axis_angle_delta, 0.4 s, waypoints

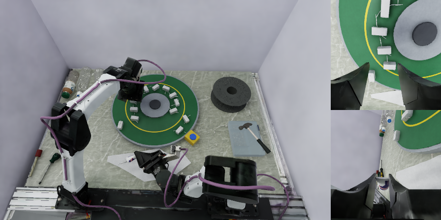R 169 71 115, 84 53 -9, 12 -35 -93, 26. L 432 133 125, 43 -1 -90, -11 -99 -5, 59. Camera -104 -44 867, 54 2 -84, 3 -100 0

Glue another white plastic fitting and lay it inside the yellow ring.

right position: 0.0 0.0 0.0; gripper: 2.0
left position: -2.9 -4.0 -0.8; rotation: 0.12 0.33 -0.94 26.9; gripper: 6.1
